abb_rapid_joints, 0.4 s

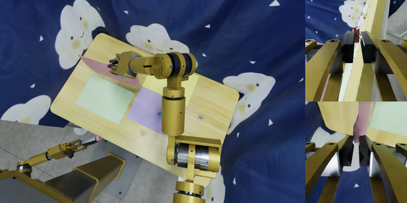R joints -18 88 75 -49 48 91 115, 551 61 269, 13 66 -74, -96 -9 -25, 9. L joints -32 -105 125 -93 28 -37 86, 195 44 26, 70 -71 0, -25 -25 -94, 10. Camera 333 -240 893, 22 10 -97, 43 -90 1
T_ROB_R: MoveAbsJ [-17.7,88.1,74.9,-49.5,48.2,91.4,115.3], vmax, fine, tool0;
T_ROB_R: g_MoveTo 8.6;
T_ROB_L: MoveAbsJ [-31.9,-104.6,124.6,-93.2,28.5,-37.1,85.8], vmax, fine, tool0;
T_ROB_L: g_MoveTo 10.5;

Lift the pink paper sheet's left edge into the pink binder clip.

T_ROB_R: MoveAbsJ [-18.5,81.9,76.7,-48.9,59.8,101.7,90.3], vmax, fine, tool0;
T_ROB_R: g_MoveTo 3.7;
T_ROB_L: g_MoveTo 4.8;
